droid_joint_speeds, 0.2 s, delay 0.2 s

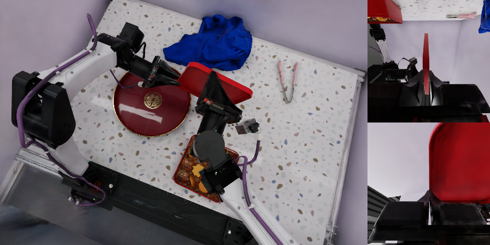R joints 53 93 59 35 54 105, 375 3 308, 100 -1 0, 1 27 -96, 2. L joints -3 116 84 -50 69 -99, 387 111 182, 0 -94 -35, 100 0 1, 14. Camera 153 0 757, 20 8 -98, 35 -94 0

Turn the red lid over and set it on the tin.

[0.01, -0.04, -0.03, -0.04, -0.04, -0.01, 0.64, 0.01, 0.01, 0.02, -0.04, 0.00, 0.03, 1.00]
